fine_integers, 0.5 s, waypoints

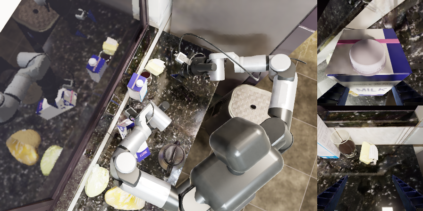R 538 -175 135, 63 33 -70, 47 -88 0, 103. L 379 220 140, 15 42 -89, 0 -90 -43, 75. Camera 159 244 1541, 18 -15 -97, -61 -79 1
53787,-17546,13470,-26594,-6628,-11114,10295,37886,21991,13957,-26943,408,-2109,7510

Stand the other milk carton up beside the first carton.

53777,-17557,13444,-26606,-6612,-11118,10300,41286,17270,19425,-26260,39,-8210,3603
